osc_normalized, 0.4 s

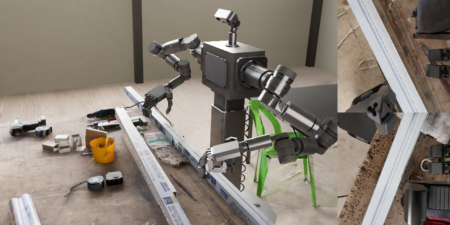R 275 -326 89, -13 6 -99, -97 20 14, 75, tips -59 -51 145, -81 -136 145, -57 -156 143, -6 -90 63. L 271 438 87, -23 -6 -97, 97 5 -23, 73, tips -58 71 137, -71 150 129, -51 179 130, -11 105 32. Camera 943 1678 861, -32 -88 -34, -94 34 0

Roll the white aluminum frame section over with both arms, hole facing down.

[0.026, 0.018, 0.011, 0.007, 0.090, 0.013, -0.24, 0.000, 0.000, 0.000, 0.000, 0.000, 0.000, 0.000, 0.000, 0.000, 0.000, 0.000, 0.000, 0.021, 0.003, -0.004, -0.004, 0.088, -0.005, -0.13, 0.000, 0.000, 0.000, 0.000, 0.000, 0.000, 0.000, 0.000, 0.000, 0.000, 0.000, 0.000]
